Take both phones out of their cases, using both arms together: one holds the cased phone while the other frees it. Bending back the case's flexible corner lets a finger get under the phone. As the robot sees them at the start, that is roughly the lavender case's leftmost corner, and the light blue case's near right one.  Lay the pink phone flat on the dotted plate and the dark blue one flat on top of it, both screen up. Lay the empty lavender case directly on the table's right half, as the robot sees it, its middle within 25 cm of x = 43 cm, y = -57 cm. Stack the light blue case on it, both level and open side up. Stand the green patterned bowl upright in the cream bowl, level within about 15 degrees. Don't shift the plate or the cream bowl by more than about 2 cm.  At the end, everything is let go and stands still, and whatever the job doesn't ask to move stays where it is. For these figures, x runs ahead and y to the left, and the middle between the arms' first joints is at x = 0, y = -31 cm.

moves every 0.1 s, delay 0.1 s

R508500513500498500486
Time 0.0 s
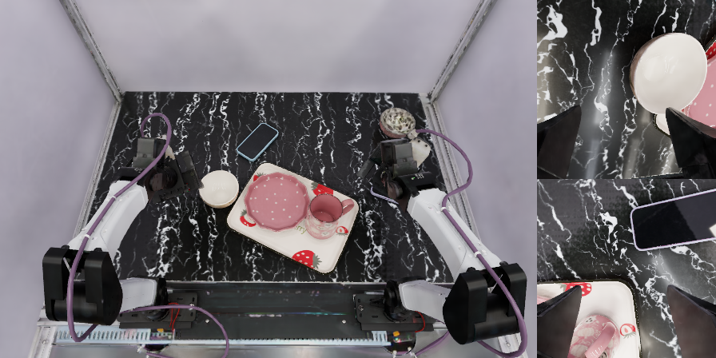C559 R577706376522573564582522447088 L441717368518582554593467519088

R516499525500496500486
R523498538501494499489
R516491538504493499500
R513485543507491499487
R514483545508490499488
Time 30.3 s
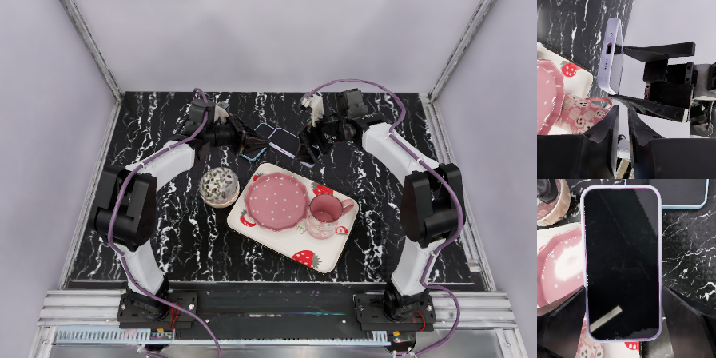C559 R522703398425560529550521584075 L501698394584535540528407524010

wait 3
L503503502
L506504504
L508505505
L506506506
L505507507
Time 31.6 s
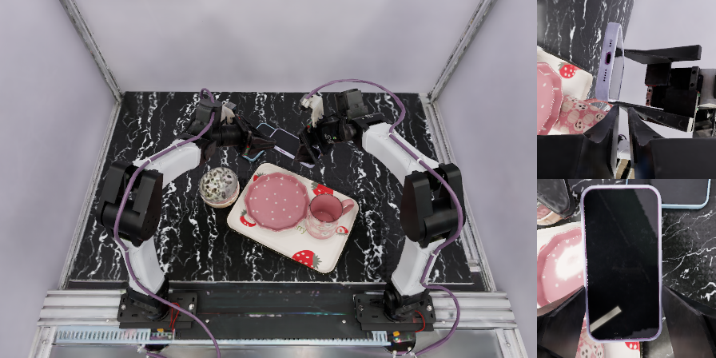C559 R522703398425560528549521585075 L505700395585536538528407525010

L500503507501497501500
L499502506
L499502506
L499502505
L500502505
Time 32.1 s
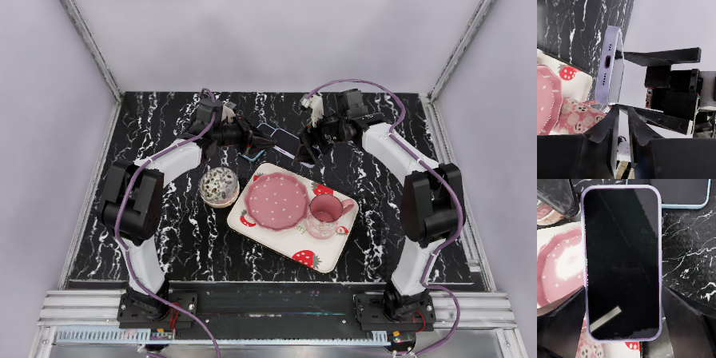C559 R522703398425560528549521585075 L505700396585536539528407525010

L500502503
L500501502
hold
hold
hold
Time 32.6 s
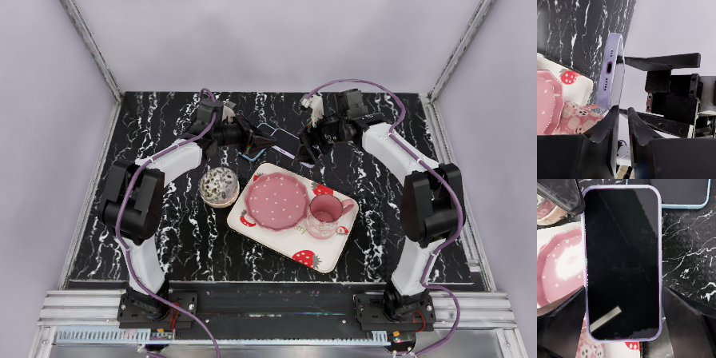C559 R522703398425560528549521585075 L505700397584536541528407525010

L498498497
L497496494
L497496494
L497496494
L498497496
L499498497
L499498498
L500498499
L500499499
L499498499
L500498499
L500498499
L500498499
L500498499
L499498499
L500498499
L500498499
L500498499
L500498499
L500499499
L499498499
L500499499
hold
hold
L500498499
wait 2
L498497497
L497495494
L497496494
L498499495
L499506498
L501512500497500501500
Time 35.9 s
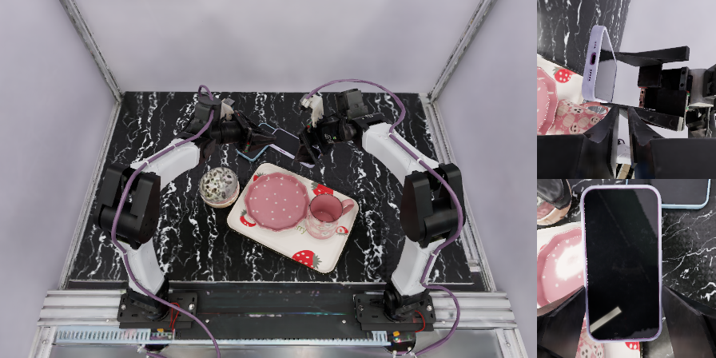C559 R522703398425560528549521585075 L505696396584534542527406522010

L501513501497500501500
L501513502497500501500
L501513502497500501500
L501513502497500501500
L501513502497500501500
L501513502497500501500
L501513502
L501511502
L501506501
hold
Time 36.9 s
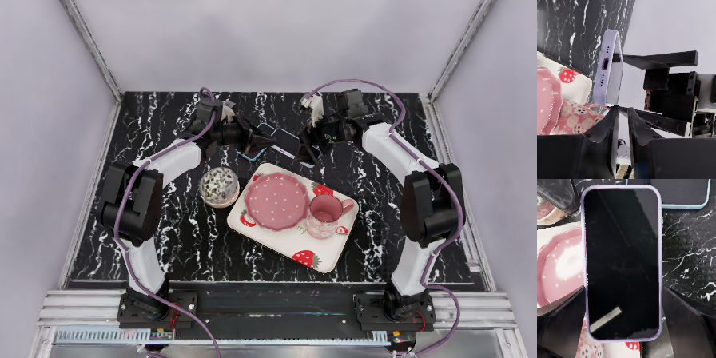C559 R522703398425560528549521585075 L505700396584536541528407525010

L500498500
L500498500
L500498500
L500498500
L500498500
L500498500
L500498500
L500498500
L500498500
L500498500
hold
L500498500
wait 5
L500498500501501500510
L500498500501500500510
L500498500501500500508
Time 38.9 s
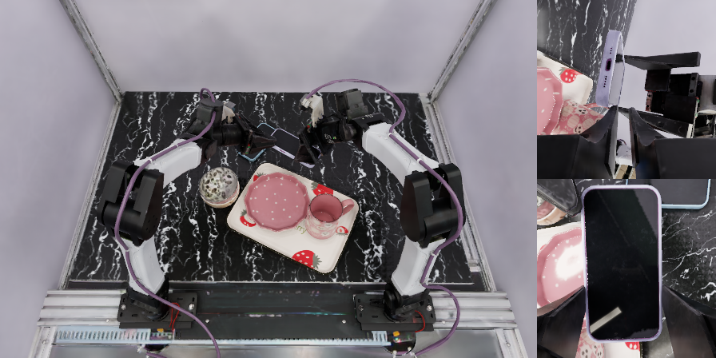C559 R522703398425560528549521585075 L505700396584537541528407525016

hold
hold
hold
L500499500500500500514
L500499500500500500514
L500499500500500500510
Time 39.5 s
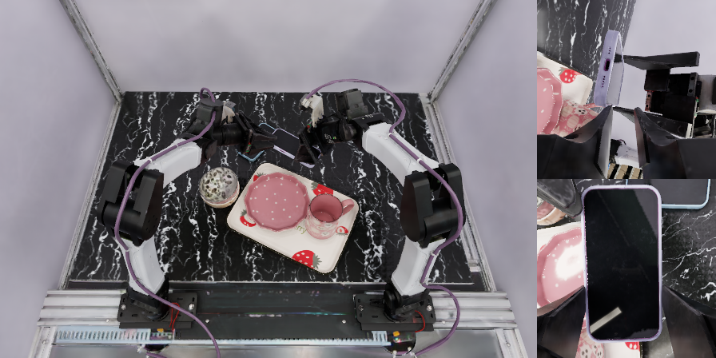C559 R522703398425560528549521585075 L505700396584536541528407525028

L500502499
L499502499
L499503499
L500503500499500500512
L501503501499500500512
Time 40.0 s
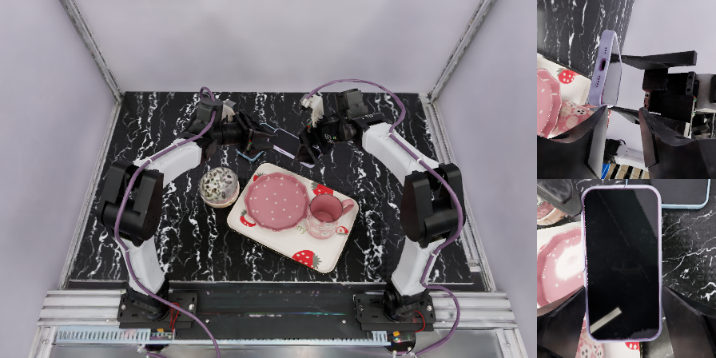C559 R522703398425560528549521585075 L505699396584536541528407524035

L502503501499500500520
L503504502499500500512
L503504502499500500509
L503505502
L503506502
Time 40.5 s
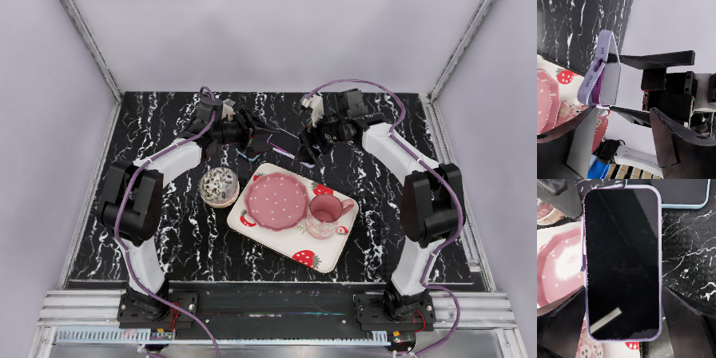C559 R522703398425560529549521585075 L505699397584535541528407524056

L503506502
L503506502
L503506501
L502507501
L502508501
L501508501
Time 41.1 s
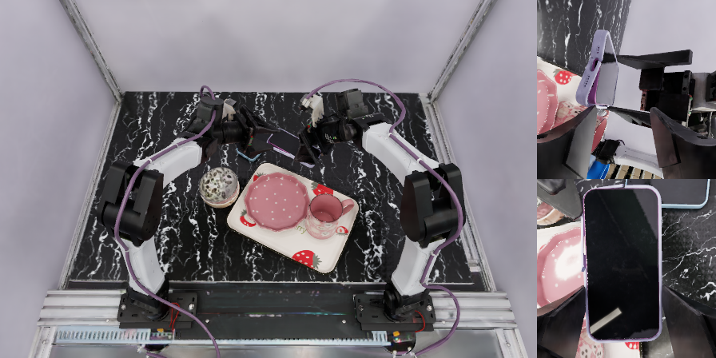C559 R522703398425560529549521584075 L506698397584535541527407523056

L500508501
L500506500
L500503500
hold
hold
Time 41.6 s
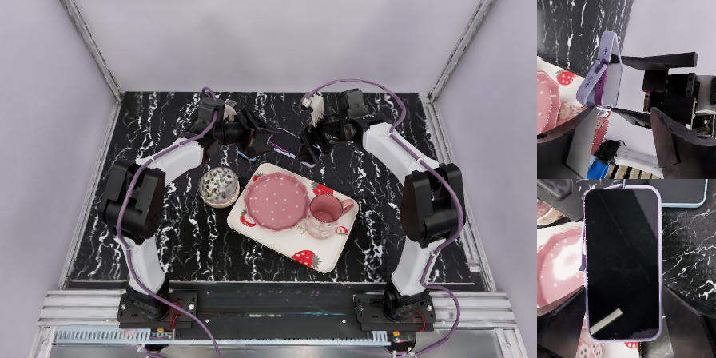C559 R522703398426560529550521584075 L506700397584535541527407524056

hold
L501503501
L502505502
L505505504
L507504505
L506501505
R498500499 L506498506
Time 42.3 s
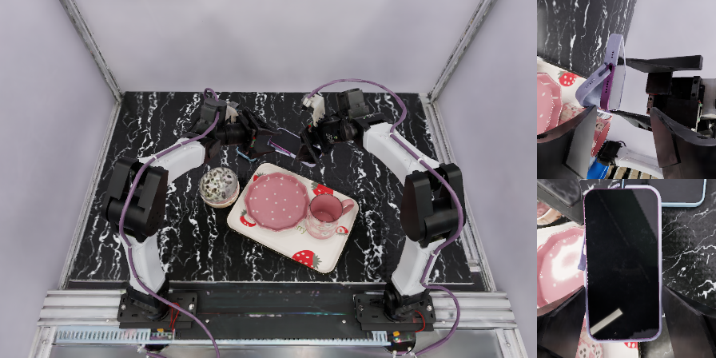C559 R523703398426560529550521584075 L507702398584536540528407525056

R498500499 L506496506
R498500499 L505496506
R498500499 L503498504
L500500502
hold
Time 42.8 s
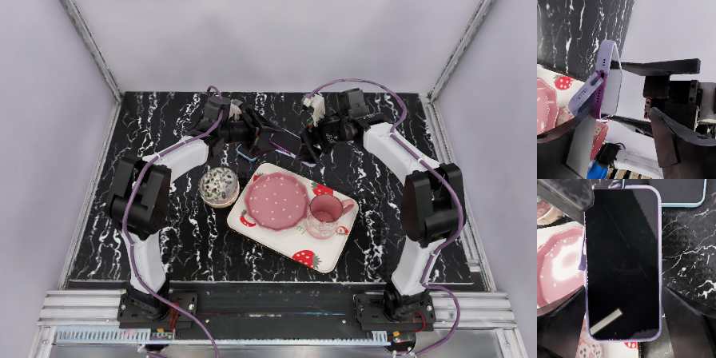C559 R523703398426560529550521584075 L509701399584536540528407524056

hold
hold
hold
hold
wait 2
L498505499500500500483
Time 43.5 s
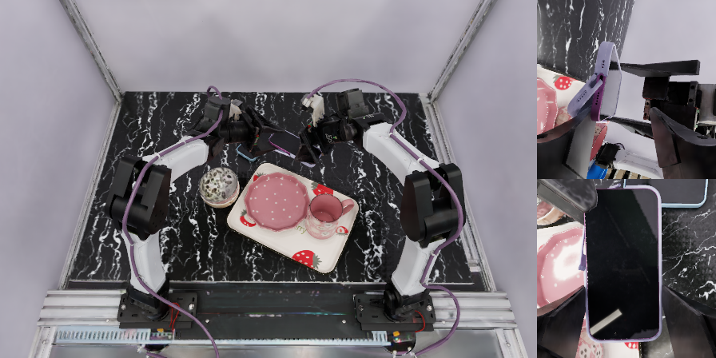C559 R522703398425560529550521584075 L509701399584536540528407525056

L496510498500500500483
L495513496500500500465
R500502498 L494512495501501499476
R500502498 L495509495501501499466
R500502498 L497501497503501499481
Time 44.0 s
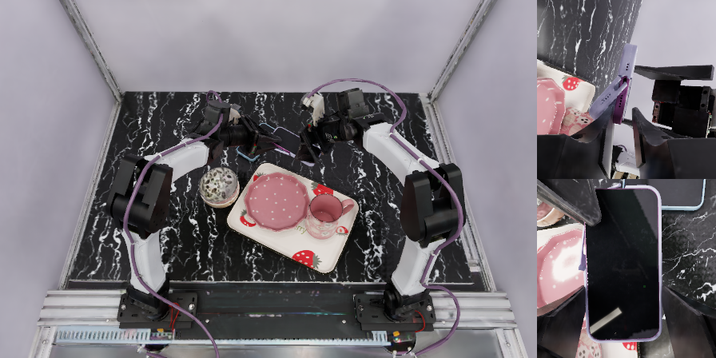C559 R522703399425559530550520584075 L508705399583538541529408528015

R500502498 L499498497503502499490
R500501498 L498498497503501499490
R500501498 L498498498503501499490
R500501498 L499494498503501499491
R500501498 L500489498
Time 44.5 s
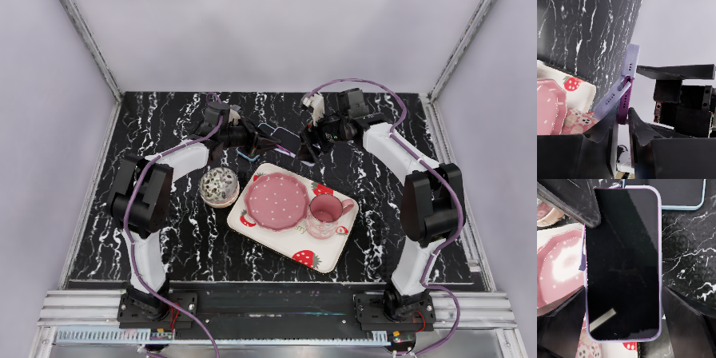C559 R522703399425559530550520584075 L508706399583537541528408527010

L501483499504502498491
L501478500506502497491
L502472500509502495491
L503467501512502493491
L504467500512502494491
R500502498 L503469500510502494491
R500503498 L502471499509502495491
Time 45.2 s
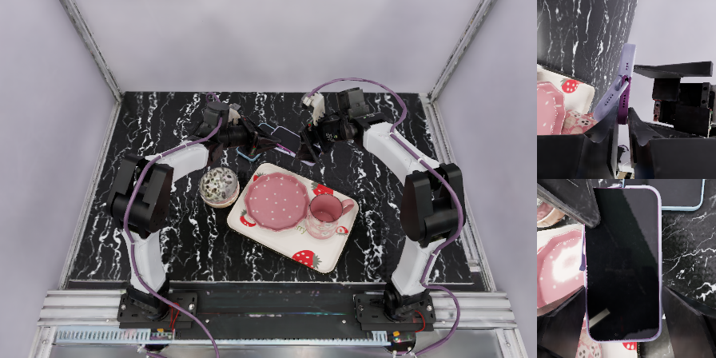C559 R522703399425559530550520584075 L509704399584534541527406523009

R500502498 L501473499507501496492
R500502498 L501476499506501497493
R500502498 L501476499506501497493
R500502498 L501476499506501497493
R500502498 L501477499506501497493
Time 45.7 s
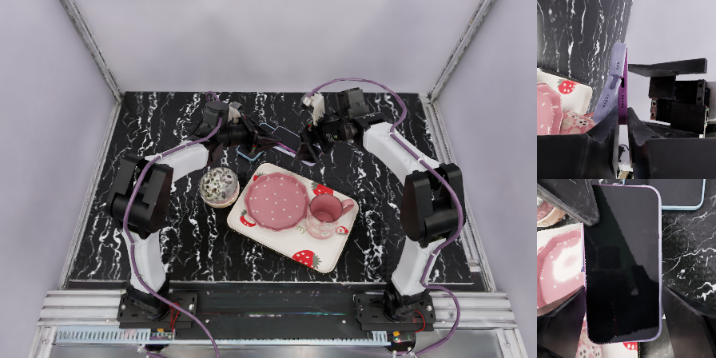C559 R522703399425559529550521584075 L509703399585532541526406521008

R501502499 L501481499505501497493
R504502502 L501491500
R506503504501503498490 L501502501
R507503504501503498490 L501507500
R507503504501503498490 L500507500497500500493
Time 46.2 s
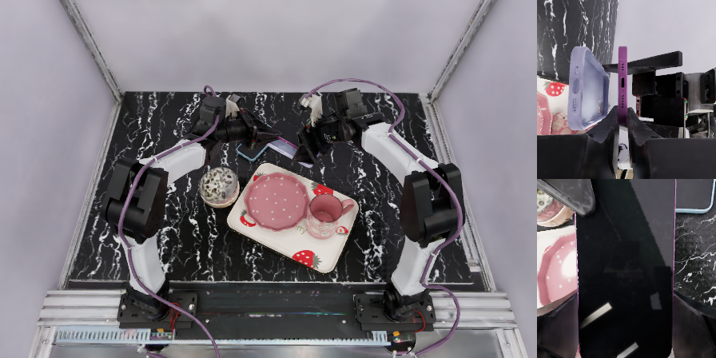C559 R521702397424559527547522585075 L509696399586527543523404514008

R506503504501503498490 L500507500
R506503504501503498490 L500507500
R505503503501502498490 L500507500
R504502503 L500507500
R503499503 L500507500
R502499503 L500506500
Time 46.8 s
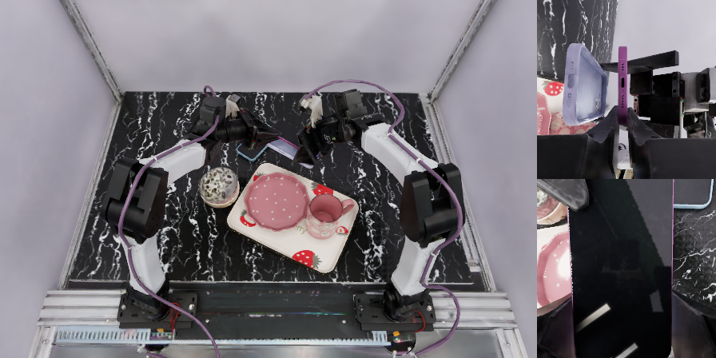C559 R521704397425560528549521585075 L509696399586527543523404515008

R501498502 L500505500
R501498502 L500503500
R500498501
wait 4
R507502494 L487499507
R515506489 L475497515
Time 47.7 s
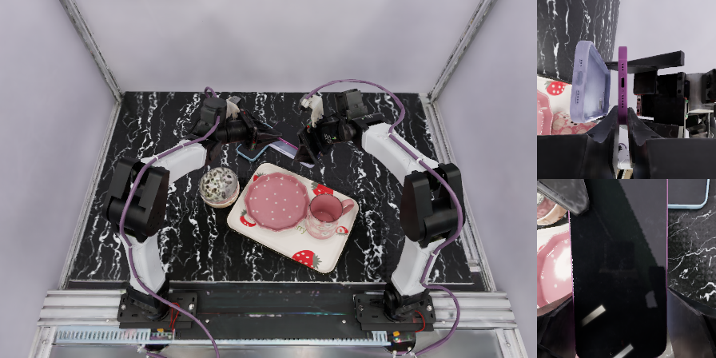C559 R522704398425560529549521584075 L509697399586528542523404516008

R517512493499510499490 L461497516
R515511503500520498490 L449495517501500502493
R505510517501530496490 L442496497503501504493
R498509528501538495490 L441498476503503505493
R491509534501543494490 L444499459504505506493
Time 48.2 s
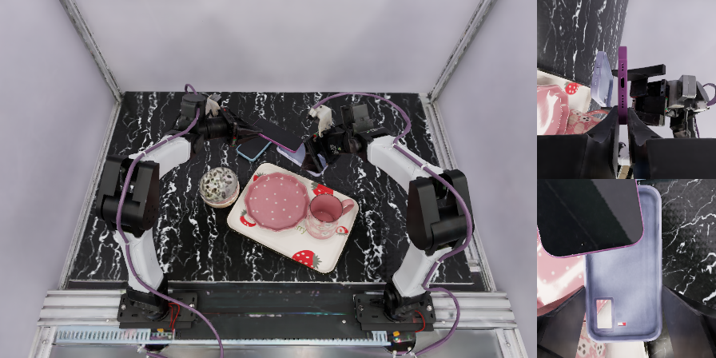C559 R528711396434564539563520575075 L493700404584530544523405520008

R490510535501545494490 L447497450504506506493
R494516536500548494490 L451497452504506505493
R498523537499550494490 L452502453503506505493
R499524539499551494490 L468505463501505504493
R498520540501551494490 L483504473500505503493
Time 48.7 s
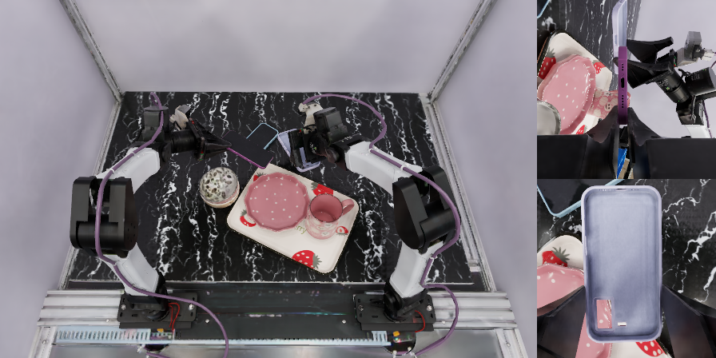C559 R524717405465570562592512538075 L473701392583534545529406517008

R499516539502551494490 L497501481500506501493
R501519534501551493490 L502499484500505500493
R504525528499551492490 L502498487500504500493
R507531523497551490490 L502497488500504500493
R510537512497540491490 L501497489500503500493
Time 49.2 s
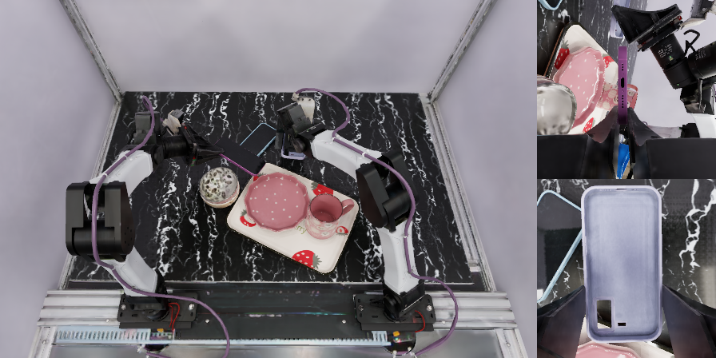C559 R520723421505570571599507486075 L469702389583536543532407516008

R514540501497530491490 L501497492
R518536490497519492490 L501499495
R514527492499512493490
R508516497501508495490
R506513498501506495490
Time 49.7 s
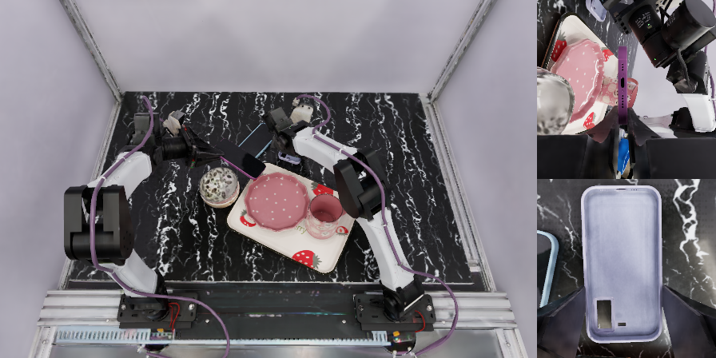C559 R522734424526572564592502461075 L469701386584535541532406515008

R505513497501505495490
R505513497500504495490
R505513497500504495514
R505513497500503495513
R505513497500503495513
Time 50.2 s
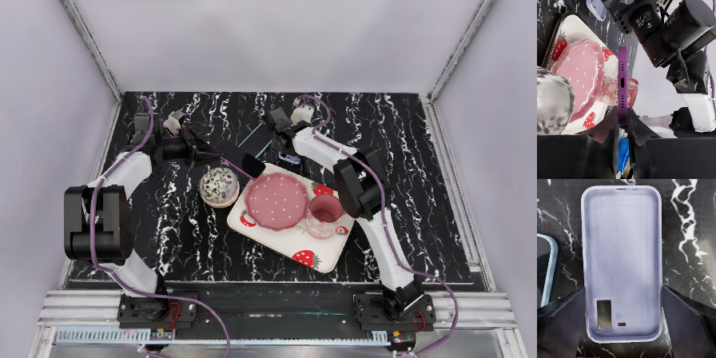C559 R522734424527572564591503459080 L469701386584535541532406515008

R504512496500503495500
R503509496500502496500
R501505497
R501501498
R501480499
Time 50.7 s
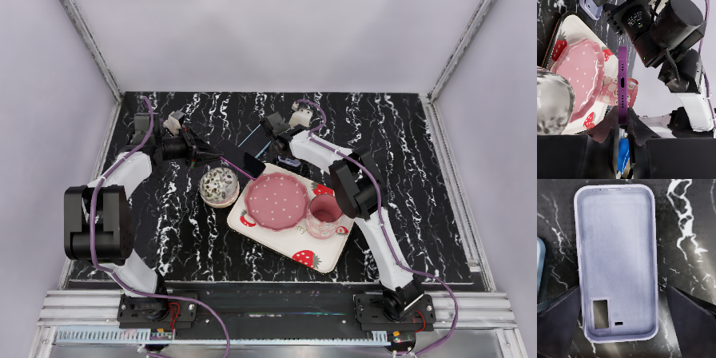C559 R523737423531570564590499457087 L469701386584535541532406515008

R501462499
R495444495498493502500
R488427491499486504500
R478423483498475507500
R468419477498465510500
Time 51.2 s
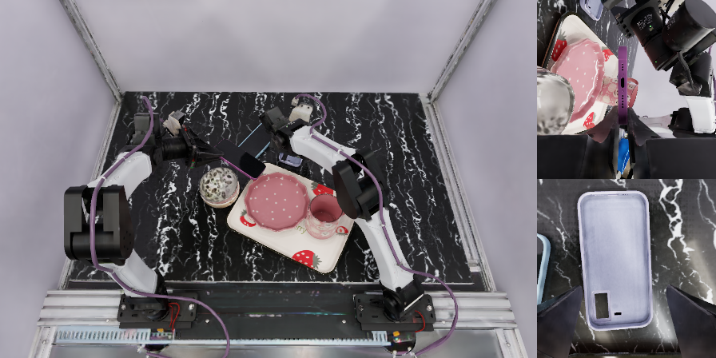C559 R523730422530571563592497460087 L469701386584535541532406515008

R462425472497458511500
R459435469496455511500
R457444469496453511500
R456447468495452511500
R456452466496452511500
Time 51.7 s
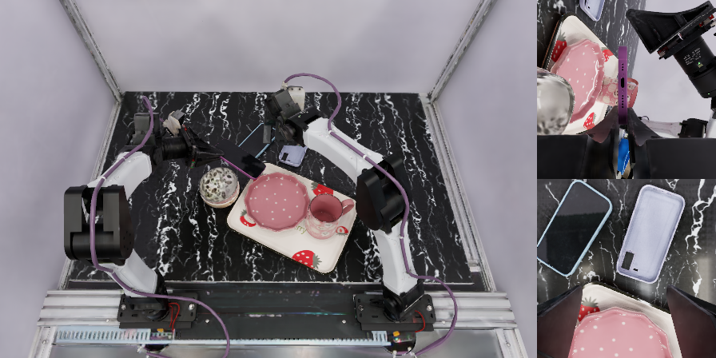C559 R512709414497576565600506499087 L469701386584535542532406515008

R456453464496451512500
R455453463497451513500
R455452462498451515500
R456455461499451516500
R457461460499450516500
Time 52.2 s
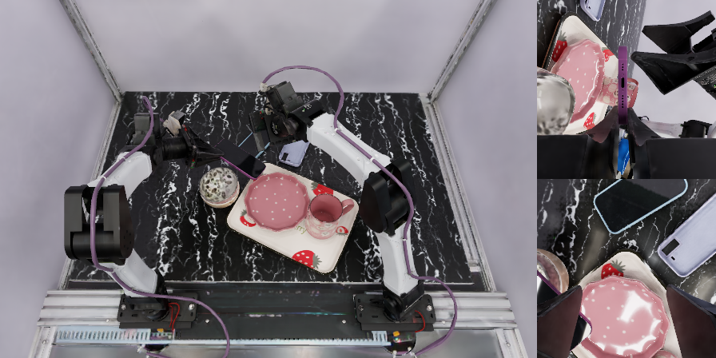C559 R499702404462579548589516543087 L469701386584535541532406515008

R458466458498450515500
R457471459498450515500
R467481467497461512500
R479491473496473509500
R490493479496483506500
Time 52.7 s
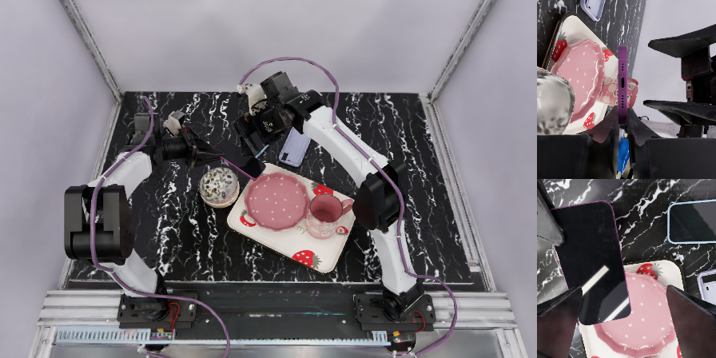C559 R487695394437574523558526577087 L469701386584535541532406515008

R493488485499488506500
R493486489500490507500
R493485491500491507500
R493486492500493506500
R495487494500495505500
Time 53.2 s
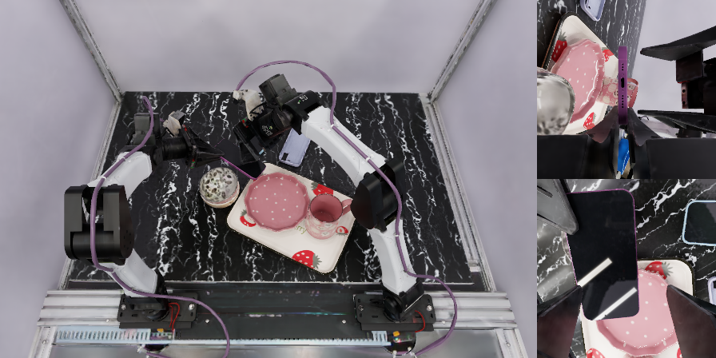C559 R486696391434573515551529581087 L469701386584535541532406515008

R496489497500497504500
R498493498500499503500
R500495499
R501497500
R501498501
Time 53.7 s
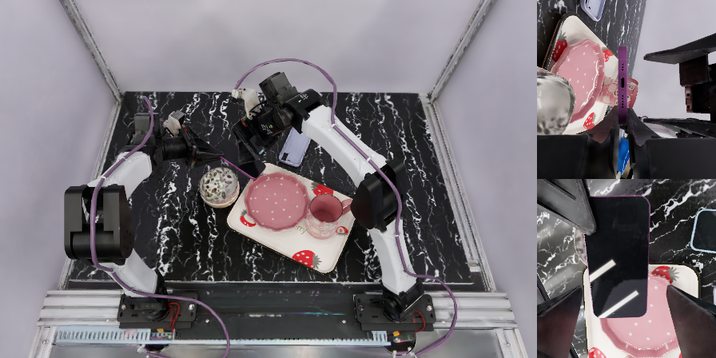C559 R485693389430571512546531583087 L469701386584535541532406515008

R501498501
R501498501
R501498501
R501498501
R501497501
R500496501
R500497501
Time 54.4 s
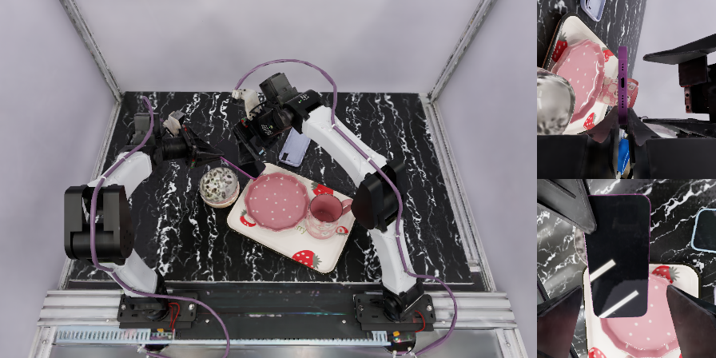C559 R485693389430571512546531583087 L469701386584535542532406515008

hold
hold
hold
hold
hold
R494506500500499498500
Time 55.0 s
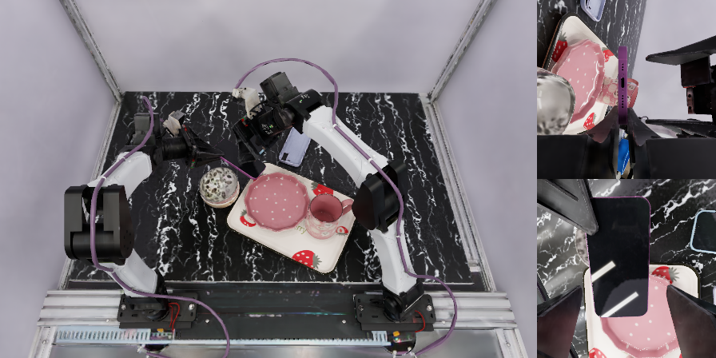C559 R485692389430570513546531583087 L469701386584535542532406515008

R488510499
R484513498499499498500
R485514497498498498500
R486520498498499498500
R490525500497499497500
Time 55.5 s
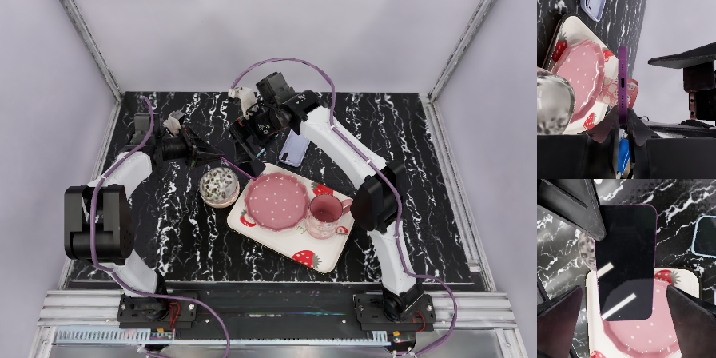C559 R482691388430570514546529584087 L469701386584535542532406515008

R492528501497500497500
R492531499497499497500
R492533498496499497500
R492532498496499497500
R491527499497499498500
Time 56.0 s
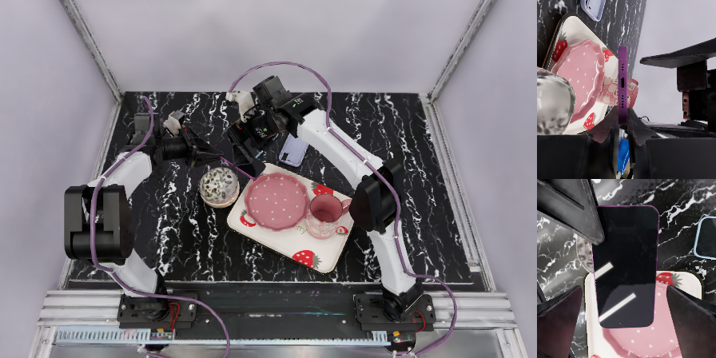C559 R481694388430570514546529584087 L469701386584535542532406515008

R492525499498499498500
R494524499497499498500
R495522498497499497500
R495519499497499498500
R495518499497499498500
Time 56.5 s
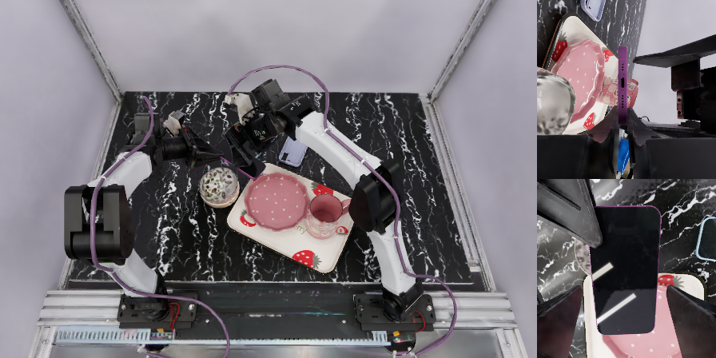C559 R480696388430570514546529584087 L469701386584535542532406515008

R495518499497499498500
R496518499497499498500
R497515499498500498500
R499508499
hold
R500498500
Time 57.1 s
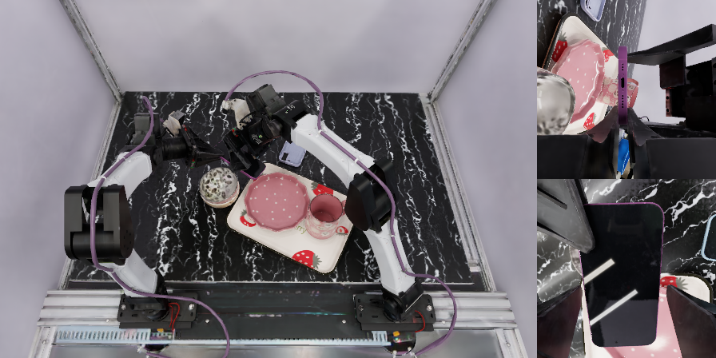C559 R479701388432572512546530583087 L469701386584535542532406515008

R501497500
R501497500
R501497500
R501497499
R501497499
R501497499
R500496500
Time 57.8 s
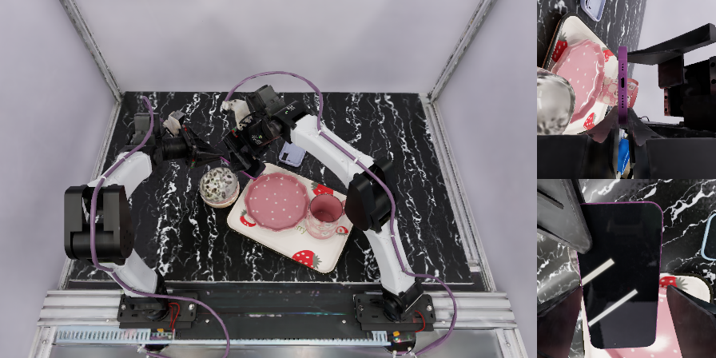C559 R479702388432572512547530583087 L469701386584535542532406515008

R500495500
R500495500
R500495500
R500495500
R500495500
R500495500
R500495500
R500495500500499501460
R500495500500500501460
R500495500500500501460
R501496501501500500460
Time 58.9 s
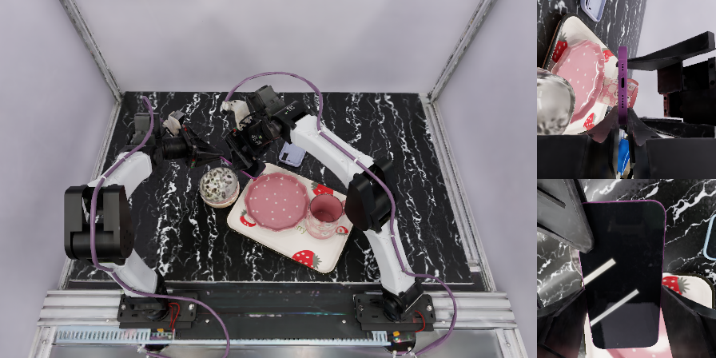C559 R479702388432572511547531583072 L469701386584536542532407515008

R501496501501500500460
R501496501501500500460
R501496501 L500500500500500500521
R500496501 L500500500500500500521
R500497502 L499500500500500500519
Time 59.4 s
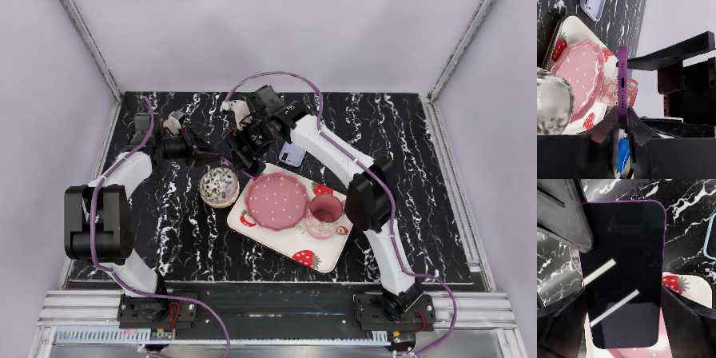C559 R479702388432573511547531583072 L469701386584535542532406515017

R499496502
R498497501
R499499501
hold
L489492494
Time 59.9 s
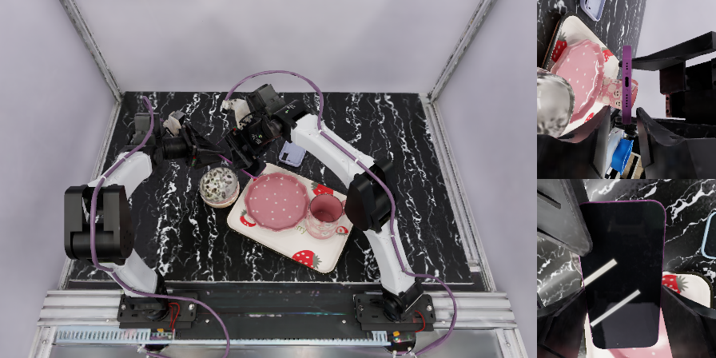C559 R479701388432573512547530583072 L469701386584535542532406515028

L477484488
R516503493502503496490 L479485501506504507517
R533505486503508491490 L484484517513508515517
R548512480505512486490 L502491537520513523528
R552515481507515484490 L512509547521514528517
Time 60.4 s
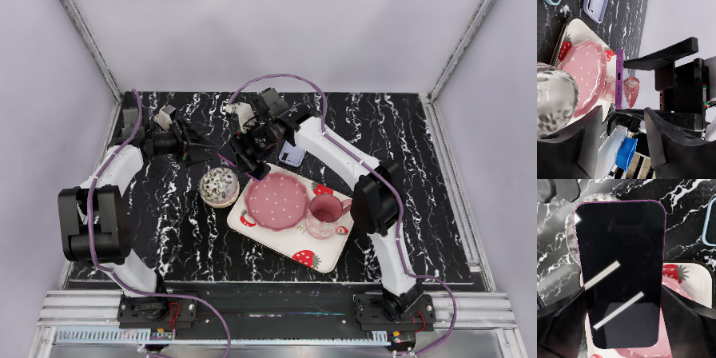C559 R484702384436576514551528582072 L464696389583537542537408509046

R543525487508516485490 L520528549519513532522
R535537490507516485490 L521536549520512534511
R525548491505515485490 L520536551522511536518
R519553491504514486490 L520535552525511536511
R517552492505514487490 L523539551526511536515
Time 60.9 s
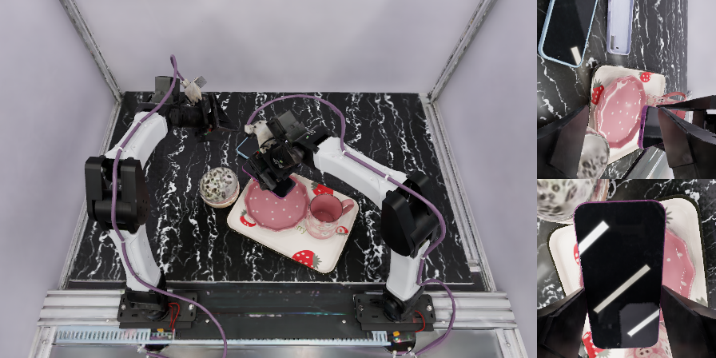C559 R500710376453584528565512575072 L473703409576553538563426478076

R517550492506514488490 L525544549526511537508
R512533498506511492490 L526548547526511537506
R506519502505509495490 L527547549527511537500
R502507507504506498490 L526544552528511536500
R502506506503505499490 L526540555530511535500
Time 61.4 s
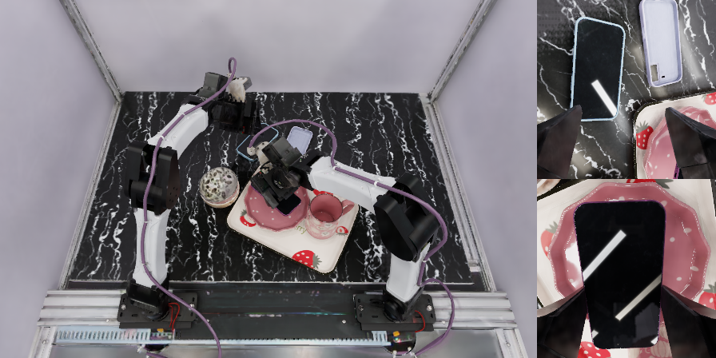C559 R504723372466588534573502569072 L486720425560569541578463449087

R502507502502504498490 L514524544524507526500
R503507501501503498490 L501509531517502518500
R504508500500503498490 L491495521512499510500
R503508498 L487485520510497506500
R503506498 L489486518509497504500
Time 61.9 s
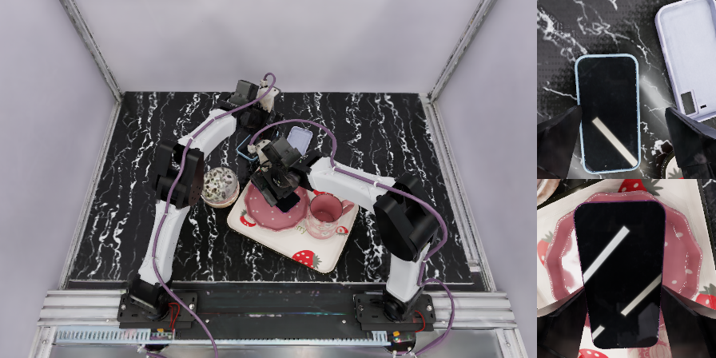C559 R504723374467587537575500566072 L493731434548574547576491436087

R501504498 L491486516508497503500
R500503499 L492487514506497502500
R500503499 L495490509504498501500
R500503499 L497493505
R500503499
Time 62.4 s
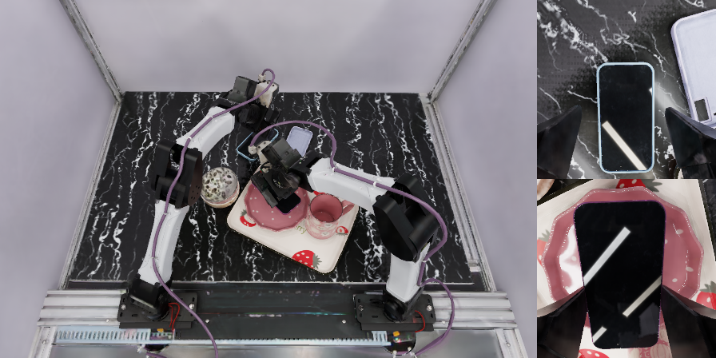C559 R505723374468587538576500566072 L490728438545572553578497437087

R500503499 L501501498
R500503499 L502501497
R500503499 L502501497
R500503499 L502501498
R500502499 L501501498
R500502500 L501501498
R500502500 L501501498
R500502500 L501501498
L501501498
R500502500 L501501498
L501501498
L501501498
L501501498
hold
